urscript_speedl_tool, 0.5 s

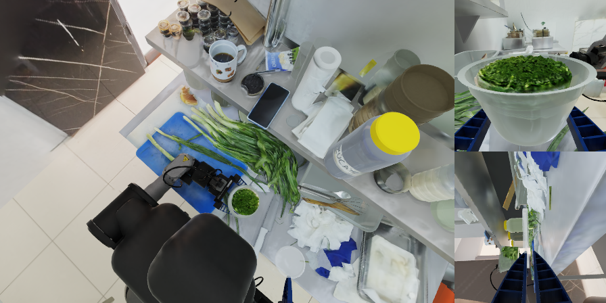R 231 973 -198, 12 0 99, -2 100 1, 8. L 61 899 82, 81 7 -58, -58 0 -82, 90. Camera 1014, 0 95 31, 100 0 0

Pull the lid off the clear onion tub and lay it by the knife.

speedl(in_tool([0.009, 0.012, -0.019, -0.04, 0.06, -0.05]), a=5) # right
rq_move(255) # right
speedl(in_tool([0.000, 0.000, 0.000, 0.00, 0.00, 0.00]), a=5) # left
rq_move(131) # left
